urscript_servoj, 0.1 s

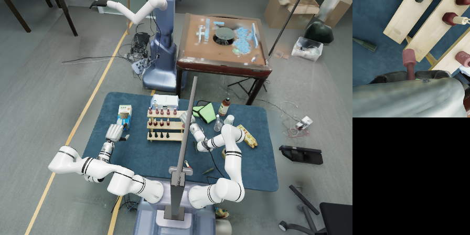R joints 90 -80 2 -99 -15 62 -59, 503 -30 200, 28 -3 -96, 71 68 19, 13, tips -2 103 115, -12 120 140, -19 82 91, -37 86 78, -52 84 64. L joints -14 -45 8 -124 86 93 17, 323 333 304, 46 -39 -79, 89 23 40, 28, tips -31 93 118, -27 117 154, -7 83 92, 3 93 75, 22 92 73. Camera -185 -1 1327, 54 4 -84, 10 -99 2
servoj([1.5774, -1.3900, 0.0270, -1.7194, -0.2702, 1.0842, -1.0263]) # right
rq_move(223) # right
set_thumb([-0.002, 0.103, 0.115]) # right
set_index([-0.012, 0.120, 0.140]) # right
set_middle([-0.019, 0.082, 0.091]) # right
set_ring([-0.037, 0.086, 0.078]) # right
set_little([-0.052, 0.084, 0.064]) # right
servoj([-0.2478, -0.7862, 0.1464, -2.1712, 1.5023, 1.6263, 0.2960]) # left
rq_move(180) # left
set_thumb([-0.031, 0.093, 0.118]) # left
set_index([-0.027, 0.117, 0.154]) # left
set_middle([-0.007, 0.083, 0.092]) # left
set_ring([0.003, 0.093, 0.075]) # left
set_little([0.022, 0.092, 0.073]) # left

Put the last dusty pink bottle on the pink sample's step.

servoj([1.8308, -1.5202, 0.0349, -1.4889, 0.0783, 1.1288, -1.3014]) # right
rq_move(255) # right
rq_move(170) # left
set_thumb([-0.030, 0.093, 0.117]) # left
